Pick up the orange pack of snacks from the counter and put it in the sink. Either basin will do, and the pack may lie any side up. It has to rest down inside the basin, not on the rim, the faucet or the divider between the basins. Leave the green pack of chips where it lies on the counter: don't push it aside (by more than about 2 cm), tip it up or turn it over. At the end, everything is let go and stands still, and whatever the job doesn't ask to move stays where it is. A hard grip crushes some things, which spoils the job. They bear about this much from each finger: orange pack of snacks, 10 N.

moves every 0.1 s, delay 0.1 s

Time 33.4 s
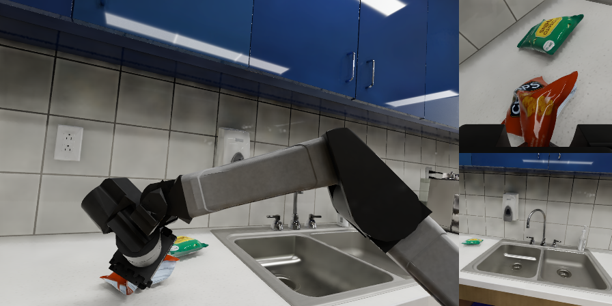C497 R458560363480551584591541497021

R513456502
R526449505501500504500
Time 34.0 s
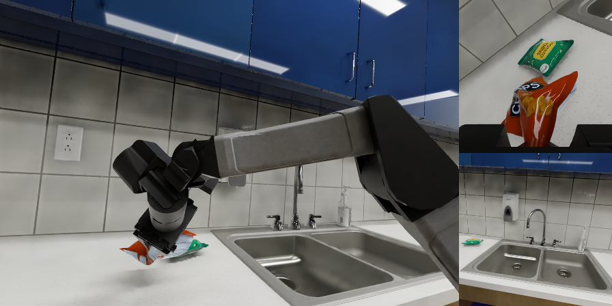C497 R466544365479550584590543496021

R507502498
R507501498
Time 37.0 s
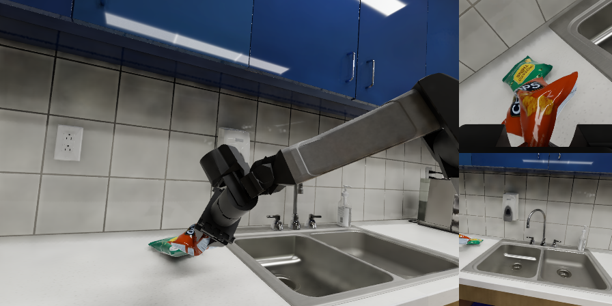C497 R491545380469550581590544507021

R541496516499475498500
R540494515500474498500
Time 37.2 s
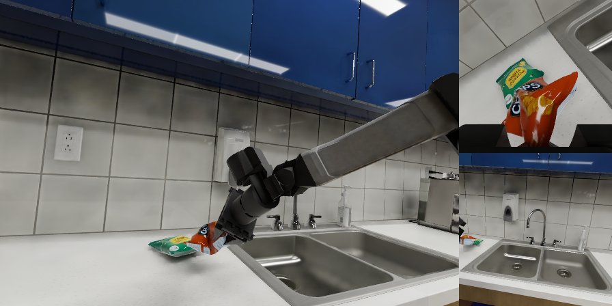C497 R497545384465551579589543512021

R539491515500474500500
R538490515501473501500
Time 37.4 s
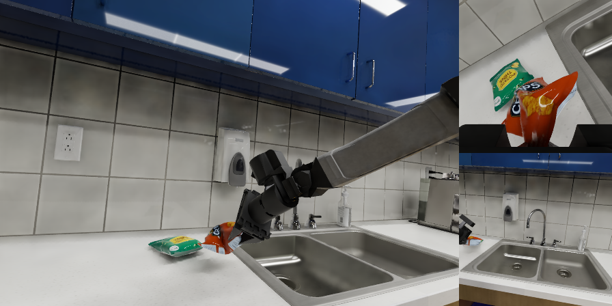C497 R508546391458553574588542520021

R539489516501472501500
R538489515501471501500
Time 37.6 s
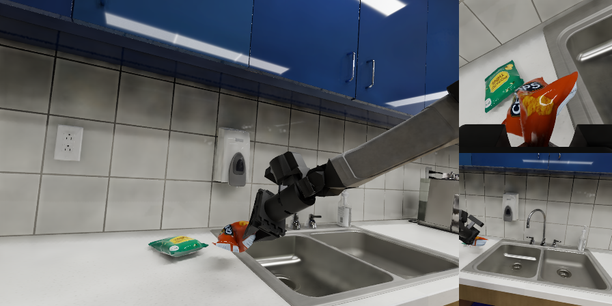C497 R517546397452554570587542527021

R539489515502471502500
R538486516503470503500
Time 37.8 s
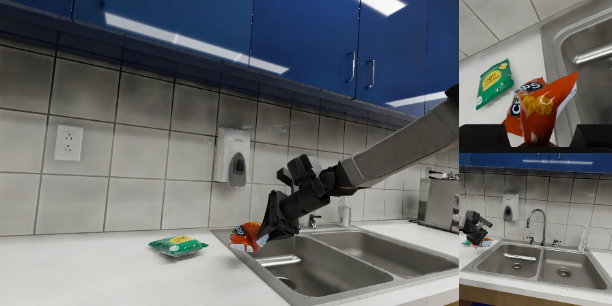C497 R527547401446555564584543534021

R537483521504470504500
R536483526505469504500
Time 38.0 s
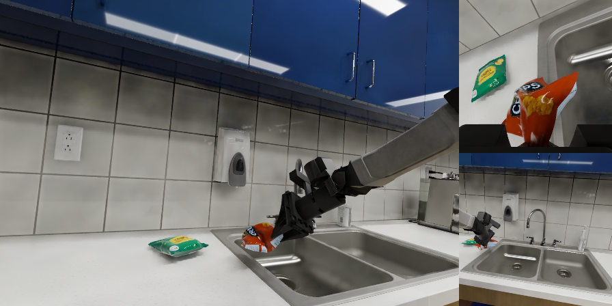C497 R536547405440556557580544541021

R537490527505469504500
R538494529506469504500
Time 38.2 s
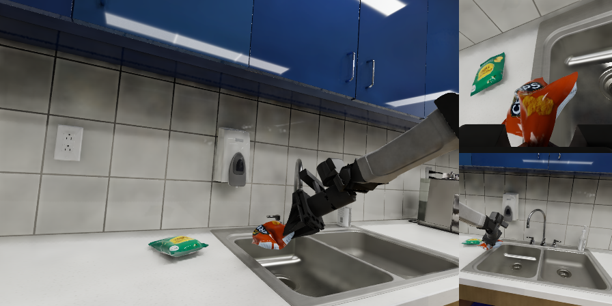C497 R545546410434557549575546548021

R537505531508469505500
R535513534510470505500
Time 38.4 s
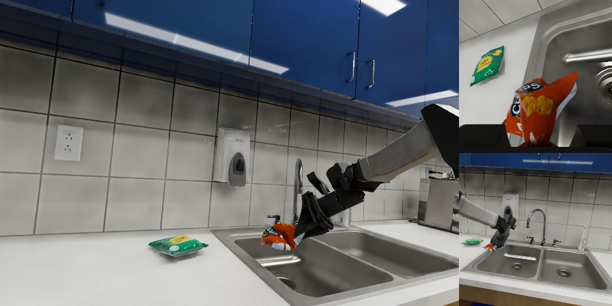C497 R554548414428558538568549555021

R526529531512475505500
R518541530513480505500
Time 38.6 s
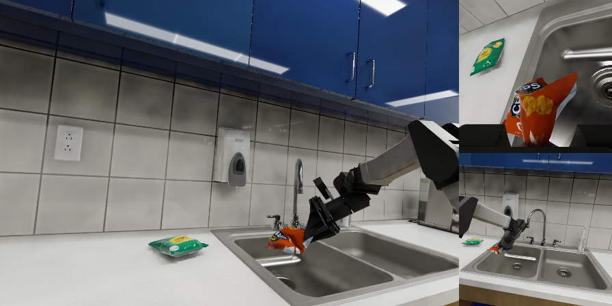C497 R560550418424557530562551559021

R508550522510486504500
R502555519508490503500
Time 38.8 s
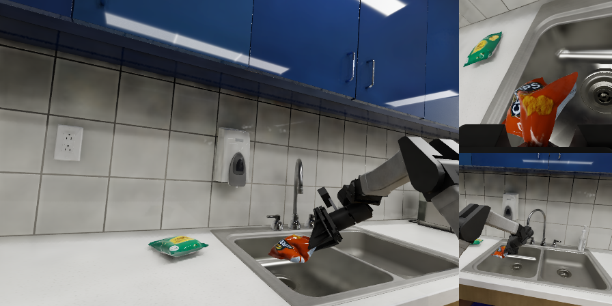C497 R566561424420554525555549568021

R499554516506494503500
R499552512504496502500
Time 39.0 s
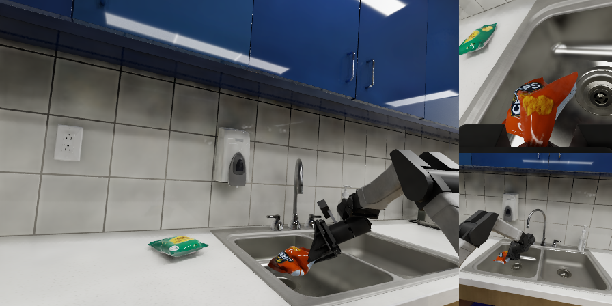C497 R566569426419553524552548571021

R498545506501497502500
R498541501499497502500
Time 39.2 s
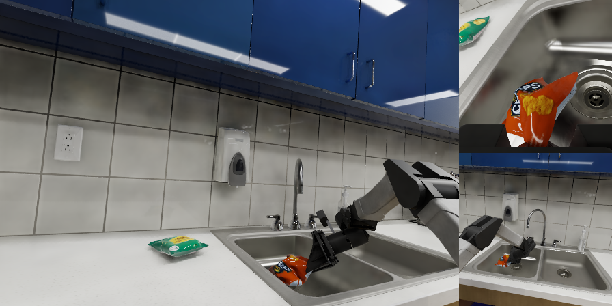C497 R566579429418552524550545574021

R498533498499498503500
R498527499500498503500
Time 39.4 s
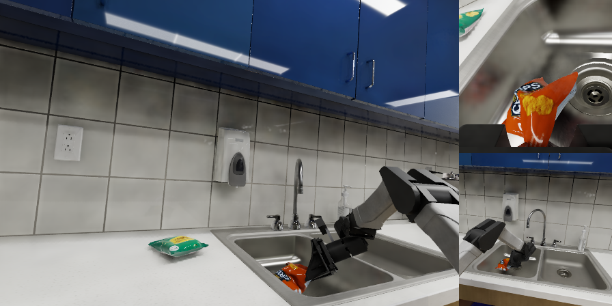C497 R566586430418552523550545574021

R498517497
R498513496
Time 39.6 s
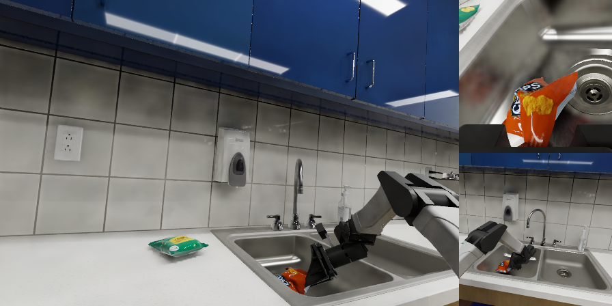C497 R566589430418552524549544575021

R497509496
R497508496
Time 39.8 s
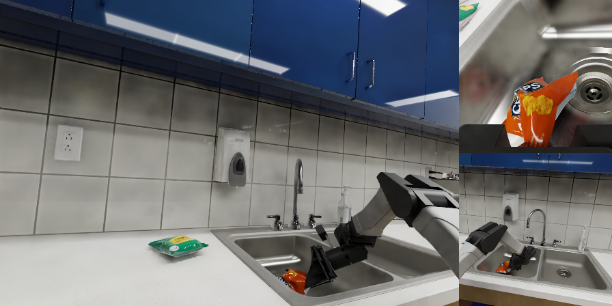C497 R566590430418552524549544575021

R497508496
R497508496
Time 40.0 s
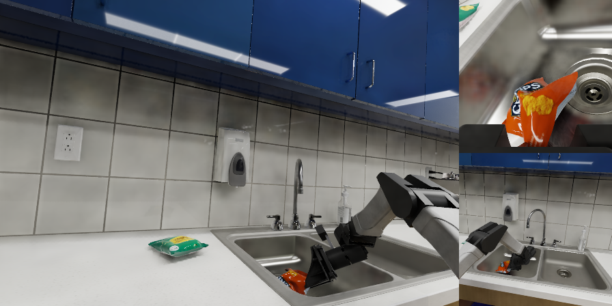C497 R566590430418552524549544575021

R497508496
R497507496
R498506497
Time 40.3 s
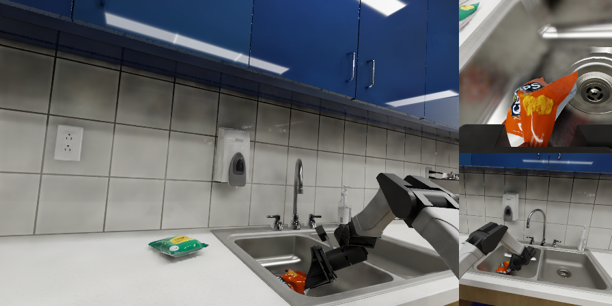C497 R566591430417551523549545575021

R499504498
R500502499
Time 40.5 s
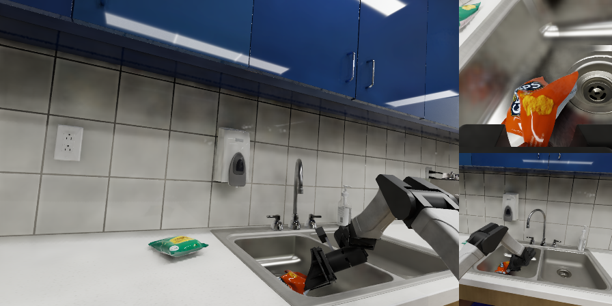C497 R566591429416550522548546575021

hold
hold
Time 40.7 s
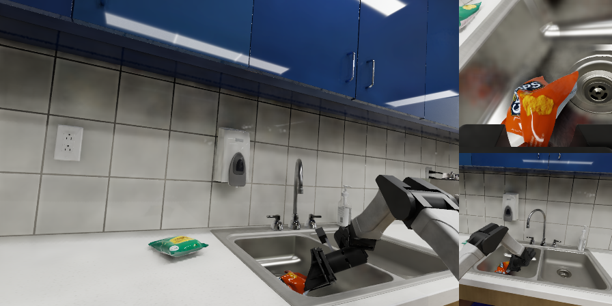C497 R566591429416550522547546575021

R500501500500501499521
R500500500500501499521
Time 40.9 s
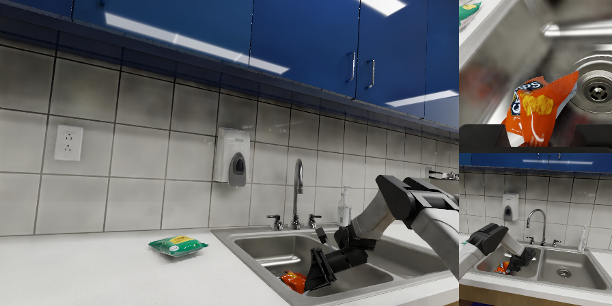C497 R566592429416550522547546575026

R500500499499501499531
R500498500499500499518
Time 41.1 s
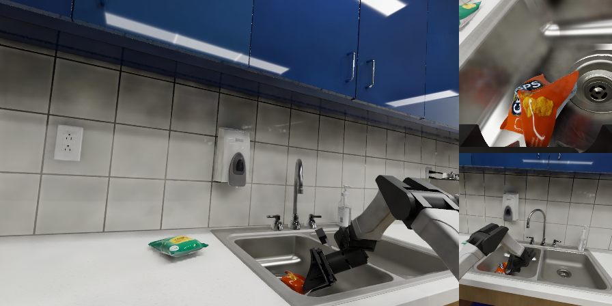C497 R566592429416550522547546575049

R501498501499500499509
R501497502
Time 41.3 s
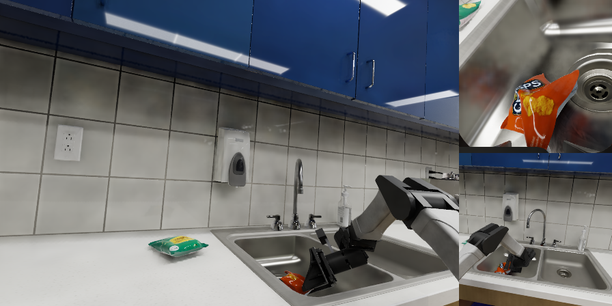C497 R566592428416550521547547575063

R510492502
R519486499
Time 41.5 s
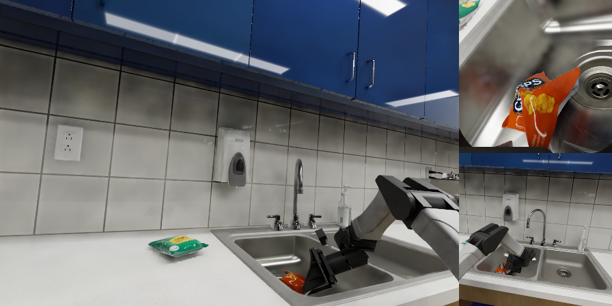C497 R566592428416551521547548574062

R530476498504500500500
R536466501507500500500
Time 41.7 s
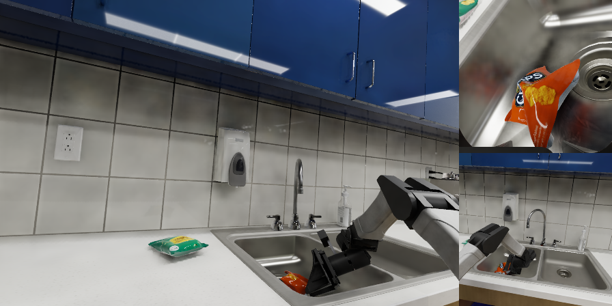C497 R569593425417552519548551571062

R529446506509499500500
R520428511512498500500
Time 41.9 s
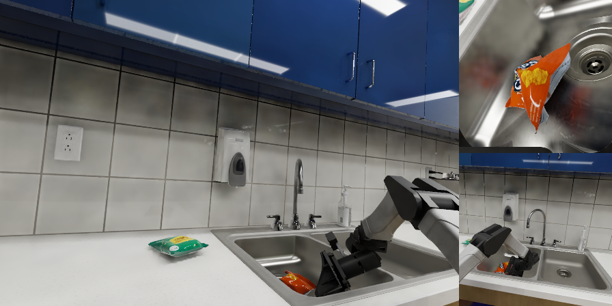C497 R575592422417553518549555567062

R512415516515497500500
R507412516516497500500
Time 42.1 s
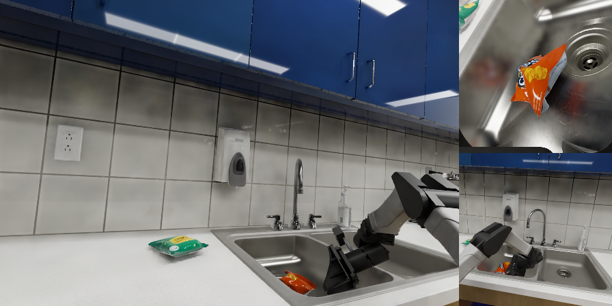C497 R579588421417553517550556566062

R505420513514498501500
R504429509511498501500
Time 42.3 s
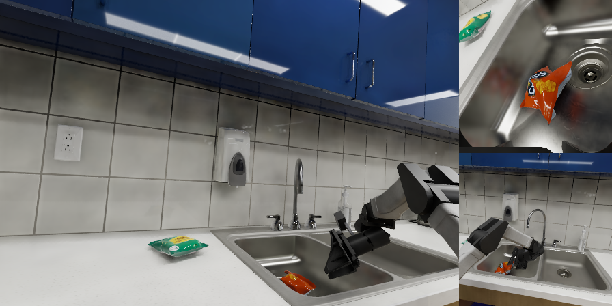C497 R580574423417553519549552570062

R504441506509499501500
R505449506509499500500
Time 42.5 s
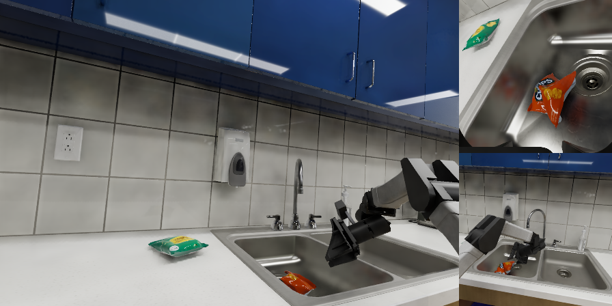C497 R580566424417552519548552570062

R504458505509499500500
R502463506509499500500
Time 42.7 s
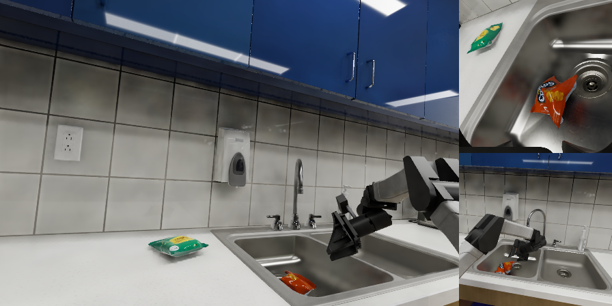C497 R581563424417552519548552570062

R501470504508499500500
R501473503508499501500
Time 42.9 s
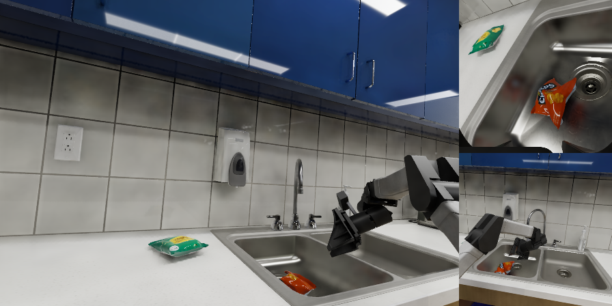C497 R581560425417552519548551571062

R501476503507499501500
R500476503507500501500
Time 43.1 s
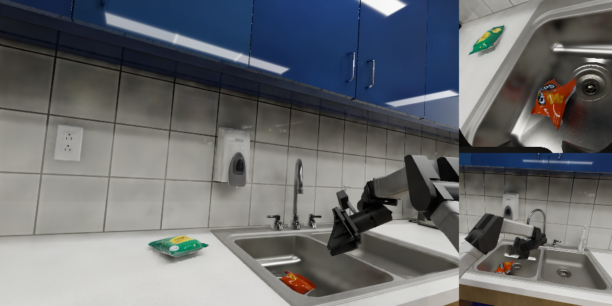C497 R581559425417552519548550572062

R500476503507500501500
R500476503507500501500
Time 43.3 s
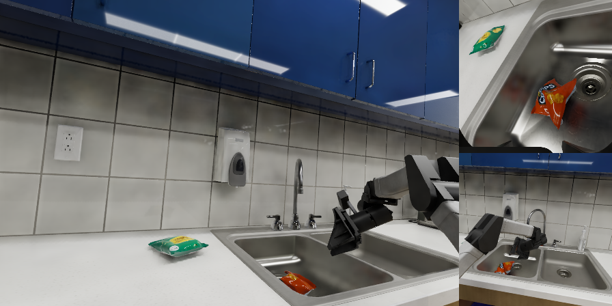C497 R581559425417552519548550572062

R500479502506500501500
R500485502504500500500
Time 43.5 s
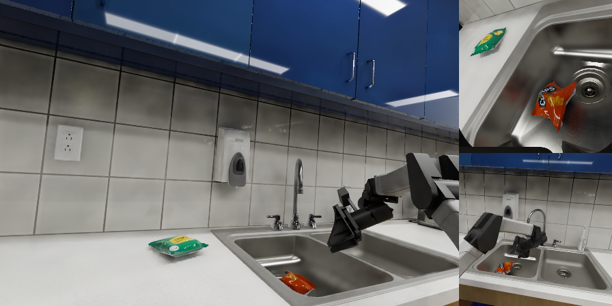C497 R581556425417551521548548573062

R500493501
hold
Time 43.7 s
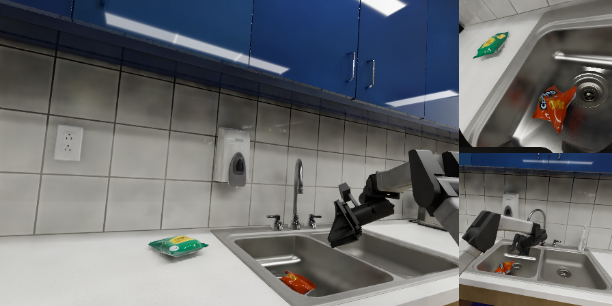C497 R581553425416550522548547574062

hold
hold
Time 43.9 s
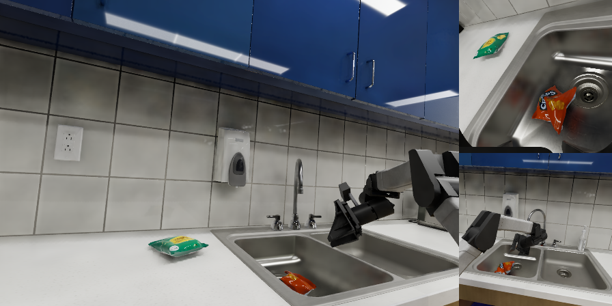C497 R581553425416550522548547574062

hold
hold
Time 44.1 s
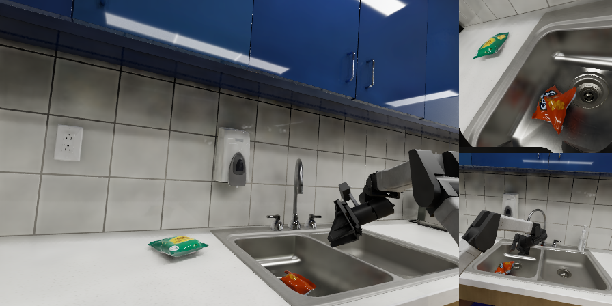C497 R581553425416550522548547574062

hold
hold
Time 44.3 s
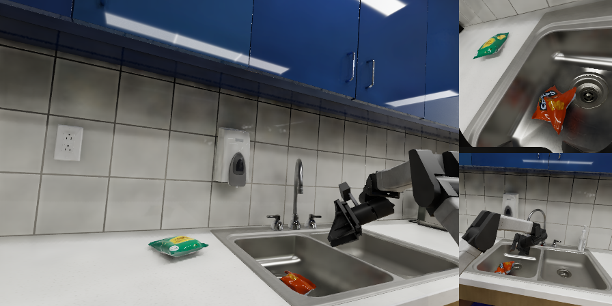C497 R581553426416550522548546575062

hold
hold
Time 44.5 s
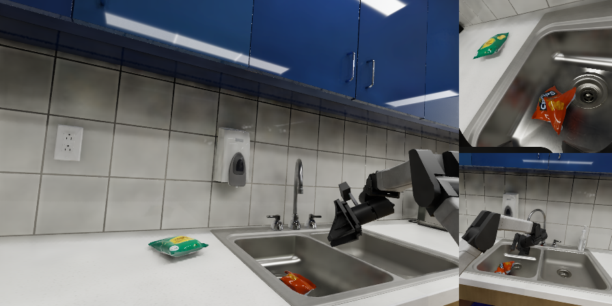C497 R581553426416550522548546575062

hold
hold
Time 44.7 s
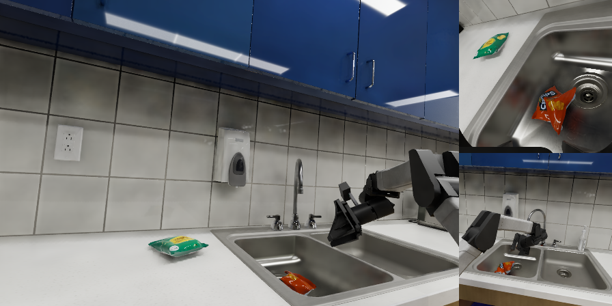C497 R581553426416550522548546575062

hold
hold
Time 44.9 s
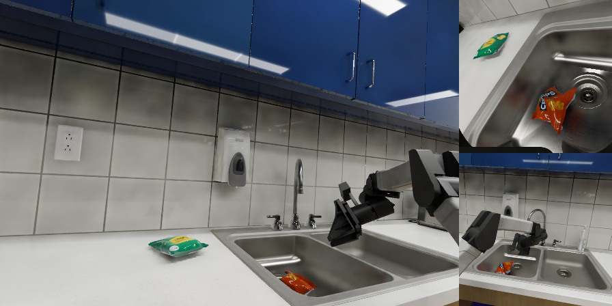C497 R581553426416550522548546575062

done
